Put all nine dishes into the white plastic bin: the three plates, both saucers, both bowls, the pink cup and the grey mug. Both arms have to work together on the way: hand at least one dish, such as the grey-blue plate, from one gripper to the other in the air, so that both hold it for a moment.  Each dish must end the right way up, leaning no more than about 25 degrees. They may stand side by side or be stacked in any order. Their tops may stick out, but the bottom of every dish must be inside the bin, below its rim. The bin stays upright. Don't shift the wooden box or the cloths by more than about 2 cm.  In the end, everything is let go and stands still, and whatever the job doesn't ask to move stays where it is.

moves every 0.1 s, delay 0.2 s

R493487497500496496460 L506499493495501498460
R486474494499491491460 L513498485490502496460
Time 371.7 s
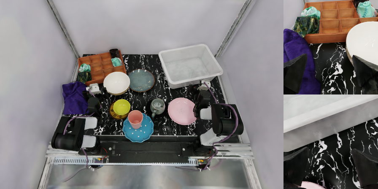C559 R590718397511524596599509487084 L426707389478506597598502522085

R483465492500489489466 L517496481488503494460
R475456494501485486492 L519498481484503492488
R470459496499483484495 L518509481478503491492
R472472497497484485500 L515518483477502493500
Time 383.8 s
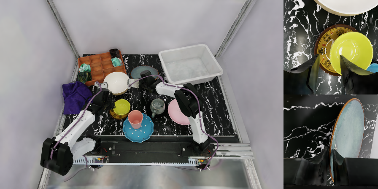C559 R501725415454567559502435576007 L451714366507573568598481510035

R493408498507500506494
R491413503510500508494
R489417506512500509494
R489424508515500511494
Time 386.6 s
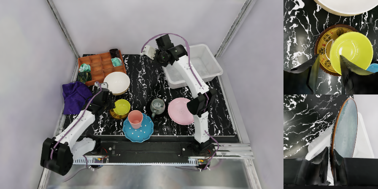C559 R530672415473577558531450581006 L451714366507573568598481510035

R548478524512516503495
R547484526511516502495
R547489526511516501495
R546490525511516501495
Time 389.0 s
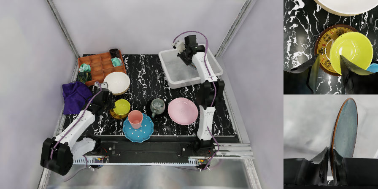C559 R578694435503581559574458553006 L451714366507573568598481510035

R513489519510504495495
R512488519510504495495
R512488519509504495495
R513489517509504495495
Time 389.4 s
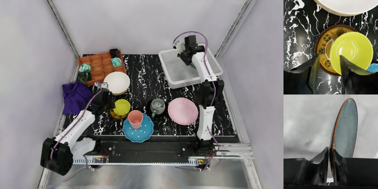C559 R578696436504581559574458553006 L451714366507573568598481510035

R511490516508503496495
R509492513507502497495
R505495509504501498495
R501498505
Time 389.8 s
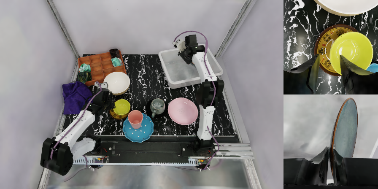C559 R580694438507577563574454548006 L451714366507573568598481510035

R498501502
R497501501
R497499500
R497499500
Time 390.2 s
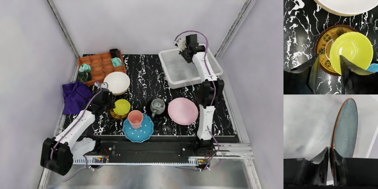C559 R582693440510575565574451546006 L451714366507573568598481510035

R497499500
R498499499
R498500499
R498500499
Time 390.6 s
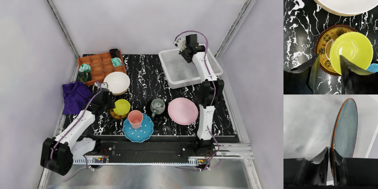C559 R582693440510575565574451546006 L451714366507573568598481510035

R498500499
hold
R498514497 L502509500
R498528494 L505518500
R498541492 L506525500
R499542489 L505531498
R498519493504500501495 L503529499
R498498501510500502495 L503525501
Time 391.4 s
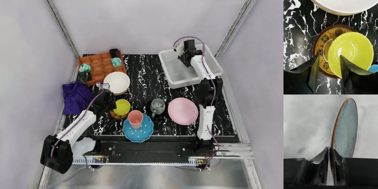C559 R582707439510579560573453549006 L452718367508573568598481509035

R497488502509500503494 L503522501
R497490498506500503494 L503520500
R497491496503500502495 L501514500501499500493
R498491494503500502495 L500509499501499500493
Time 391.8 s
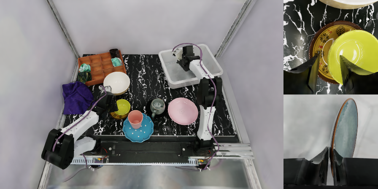C559 R582713439510577563573451548006 L454726367508573568598481509035

R498490494 L499506499500499500495
R498490493 L498506497
R498490492 L497508496
R498490493 L497508495
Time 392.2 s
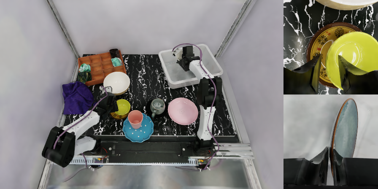C559 R582713440510576564573450547006 L454726368508572569598481509029

R496500494501501502514 L497507495499499501471
R495512496501501501508 L498505496499499501471
R494524497501501501508 L499502499500499500481
R493539496 L499502498499500500495
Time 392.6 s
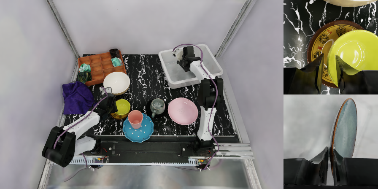C559 R582711438509575565573450547011 L454727367507572569598481510013

R495550494496501500500 L499502498499500501495
R494557491493501500500 L499502498499501501495
R491560489492500500500 L499502498
R490562488491500501500 L499502498
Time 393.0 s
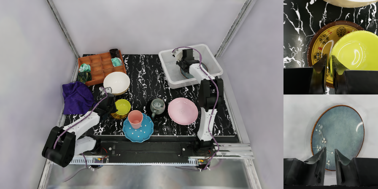C559 R581714439510570571573447542015 L454727367507572569598481510006

R490564487490501501500 L499501498
R492566486489501501500 L499501498
R494562486488501501500 L500499498
R496560485487501501500 L499498498
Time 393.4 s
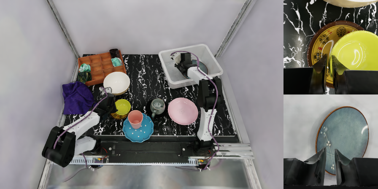C559 R579717439509567573573445541015 L454727367507572569598481510006

R497558485486501501506 L499483498
R499557485485501501506 L499468498
R499558484484501501505 L499465499
R496552481484501500500 L499455502
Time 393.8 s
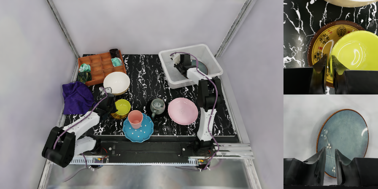C559 R578718440509565575573444540018 L454727366507573568598481510006

R492545479484501500500 L500446507503500498496
R489539477484501500500 L499437509505500498496
R489538477484501501500 L501444511506500497496
R488521477484502501500 L497438514505499497496
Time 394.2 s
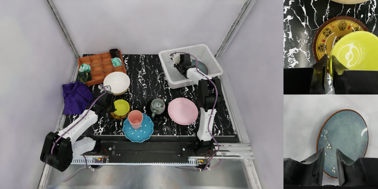C559 R578718440509565575573444540020 L452719364505576564598485510005

R489504477486502501500 L494433517503499497496
R492488481487502501500 L494437523503500497496
R493477484488502501500 L498447529505501496496
R496474487488502501500 L500465526503502497496
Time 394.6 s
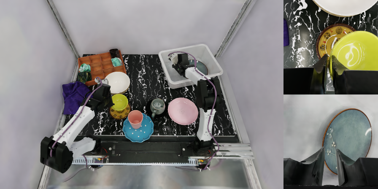C559 R575716438509568573573446542020 L450704367503575566598485512005

R498493485487502500500 L502477519502503497496
R497502475484502500500 L503475525504503496496
R496507468482501499500 L503471532506502495496
R494501466483501500500 L503468538507502495496
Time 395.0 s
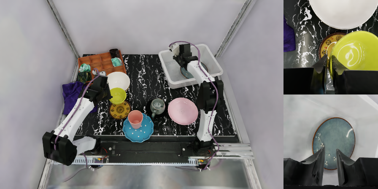C559 R574698440508564576573444539020 L449699373502577564598486513005

R490498459485500500515 L502469547508502495496
R489502451487500501515 L502471551508502495496
R487512444486498501511 L501474557509502495496
R487526440485497500500 L502476560510502495496
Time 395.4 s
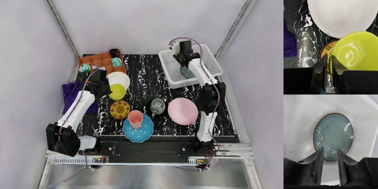C559 R572690435508567574573445541029 L448697380502579562598487514005

R487537441483497500500 L501480560511502495496
R486543443483497500500 L500483560512502495496
R485544446484496500500 L498490556512502495496
R485543446485496500500 L497496553513502495496
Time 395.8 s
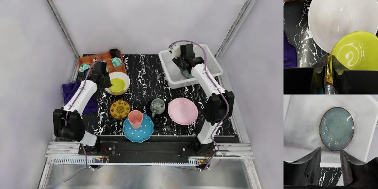C559 R568684420504567574571446544035 L446700393501580560598487515005

R485540448486495500500 L496500546513502495496
R485538450487495501500 L497502541513503495496
R486539451487495501500 L498500534513503496496
R486541450487495501500 L499499526511503496496
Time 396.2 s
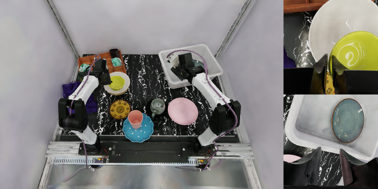C559 R564687403499569572568447551035 L444707404501579561598486516005

R485543449486495501500 L502493521510503496496
R485544449486495500500 L503486519510502496496
R486544449486495500500 L503482519510502496496
R487545449486495500500 L503482517509502496496
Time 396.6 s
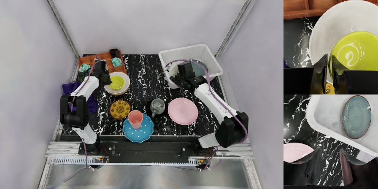C559 R561689391494569572566448555035 L443712406502579562598486515005

R490546449486495499500 L503483515508502496496
R491547450486496499500 L503484515508502496496
R492548450486496498500 L502484514507501496496
R493549450486497497500 L502486511506501497496
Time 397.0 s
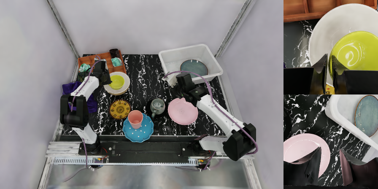C559 R556693377487570570562451560035 L443711407503577564598485514005

R495550450486497496500 L502488508504501498496
R497550450486497496500 L502490506503500499496
R500551451487498495500 L501491504
R502551452487499494500 L500493503
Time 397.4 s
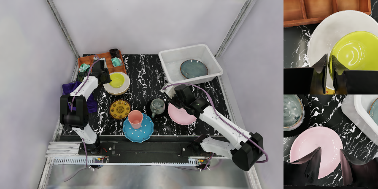C559 R552699364479570568559453566035 L443709409506575566598482512005

R504545464487501493500 L500496501
R507543468487502493500 L500498500
R510543471487503492500
R510545468487502491500
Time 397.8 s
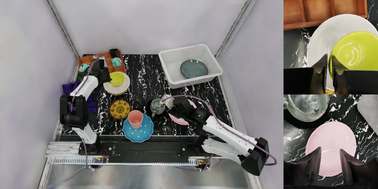C559 R549705353473570567556455570035 L444708410506573568598481512005

R509539473488502491500
R511537477489503490500
R513536479489503489500
R514537479489503489500
